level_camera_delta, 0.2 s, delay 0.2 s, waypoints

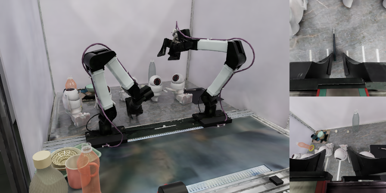R 130 267 1401, -58 28 77, 80 36 47, 86. L -68 564 1146, -20 61 77, 96 -3 28, 35. Camera 584, 0 37 93, 100 0 0

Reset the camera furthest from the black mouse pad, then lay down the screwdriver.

R500500500 L489501502502499506501
